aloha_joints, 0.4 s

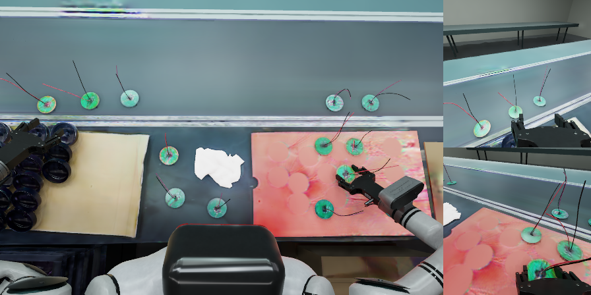R joints -15 103 -46 -79 -106 -89 96, 249 -414 36, 60 35 -72, 51 -86 0, 56. L joints 4 -98 31 95 102 98 -128, 333 421 193, 76 -31 -57, -37 -93 1, 64. Camera 149 0 863, 21 -3 -98, 1 -100 3
[0.069, -1.711, 0.541, 1.665, 1.783, 1.708, -2.235, 1.00, -0.261, 1.803, -0.795, -1.372, -1.843, -1.562, 1.674, 0.87]

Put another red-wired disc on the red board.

[0.069, -1.711, 0.541, 1.665, 1.783, 1.708, -2.235, 1.00, -0.254, 1.815, -0.803, -1.324, -1.855, -1.535, 1.629, 0.54]
